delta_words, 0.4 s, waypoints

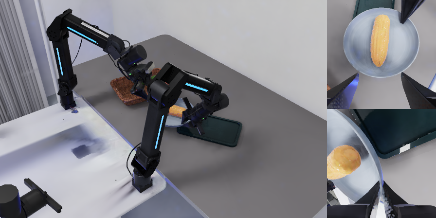R 81 893 1005, -47 81 34, 43 55 -72, 4. L -60 818 1116, 54 83 -15, -26 -1 -96, 66. Camera 975, 0 63 78, 100 0 0

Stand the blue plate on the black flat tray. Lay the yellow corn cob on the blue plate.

R right 82 down 5 near 12 cw 7 close 4 L left 29 up 8 away 7 tipleft 1 open 1
